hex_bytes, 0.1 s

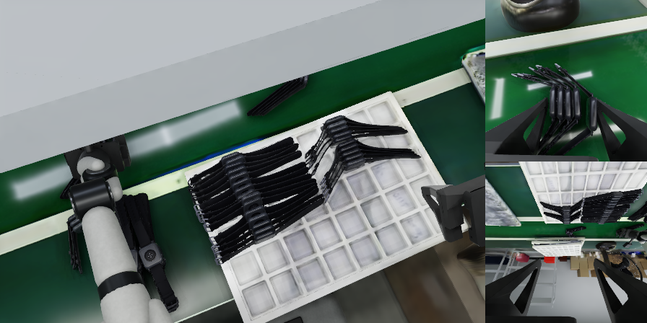R 277 533 158, -20 81 55, -94 1 -35, 89. L -301 871 347, -13 70 71, 99 1 17, 75. Camera 891, 0 94 33, 100 0 0

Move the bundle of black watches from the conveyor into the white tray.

8008008008008008000267FE805804800800800479
